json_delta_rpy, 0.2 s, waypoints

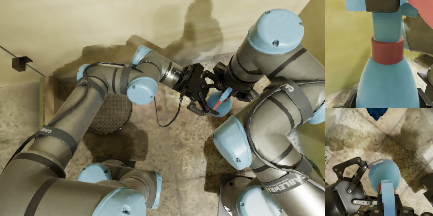R 306 -120 510, -1 3 -100, -61 -80 -2, 16. L 304 -122 391, -28 -89 -37, -96 29 1, 77. Camera 78 -6 1171, 23 10 -97, 13 -99 -7

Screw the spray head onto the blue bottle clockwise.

{"right": {"position": {"x": 0.0, "y": 0.4, "z": 0.3}, "grip": 0.00}, "left": {"position": {"x": 0.4, "y": 2.2, "z": 0.9}, "rotation": {"roll": -0.2, "pitch": -0.2, "yaw": 0.2}, "grip": 1.00}}
